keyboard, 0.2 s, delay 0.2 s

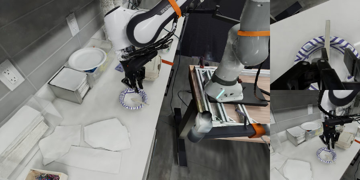R 18 530 450, 29 92 -26, -67 0 -74, 29. Camera 670, 0 77 64, 100 0 0

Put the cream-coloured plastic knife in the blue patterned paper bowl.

> x1
